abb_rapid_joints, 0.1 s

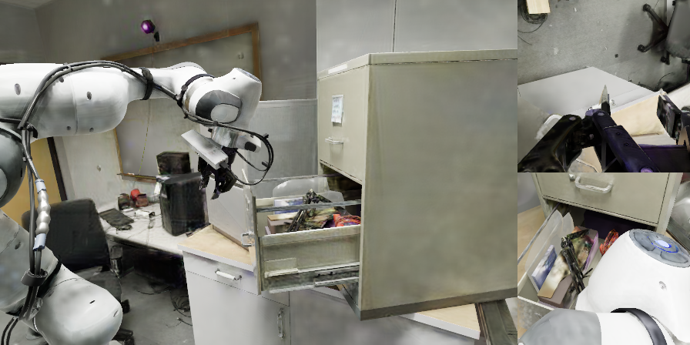R joints 5 -28 -22 -118 18 86 -9, 383 -38 431, 2 48 -88, 8 87 48, 50. Camera -170 -598 659, 80 55 -23, 56 -83 -5
MoveAbsJ [4.6,-28.0,-21.7,-118.3,17.6,86.0,-8.8], vmax, fine, tool0;
g_MoveTo 49.9;

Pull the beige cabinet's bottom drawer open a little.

MoveAbsJ [4.9,-9.1,-25.2,-91.6,20.6,73.3,1.7], vmax, fine, tool0;
g_MoveTo 50.2;
